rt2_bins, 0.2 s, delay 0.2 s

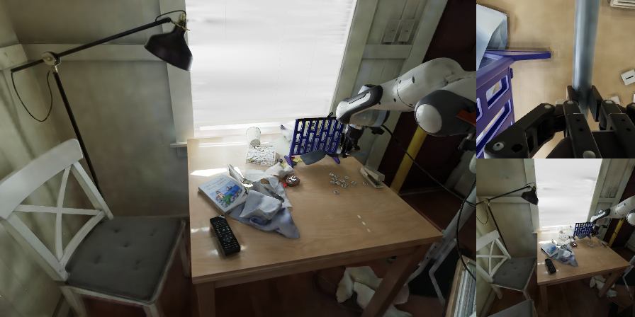R 598 -475 91, 11 -8 -99, -81 56 -14, 19. Camera 283 604 671, 58 -62 -53, -71 -70 3

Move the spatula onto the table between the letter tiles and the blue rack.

0 129 127 120 128 128 128 255
